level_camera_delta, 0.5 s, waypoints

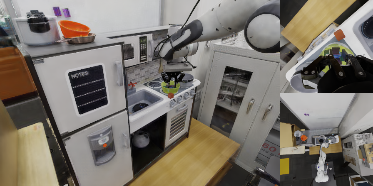R 180 412 829, 1 99 12, -100 0 3, 32. Camera 469, -2 48 88, 100 3 0

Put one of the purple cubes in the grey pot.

R500527499500499500499
